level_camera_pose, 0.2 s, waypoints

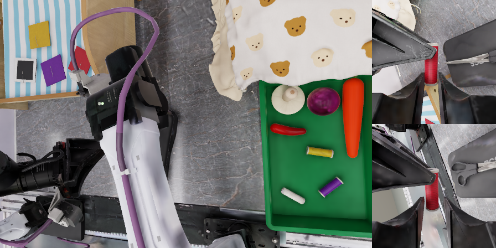R -291 449 -57, -79 52 -31, 31 79 52, 30. L -328 444 -55, 79 59 14, -37 65 -66, 19. Camera 675, -29 96 0, 96 29 0
R427612236421552469531579552030 L418611236579559514463565434019

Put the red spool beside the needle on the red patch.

R431609233424560473529568567029 L410609239579559517466564431006
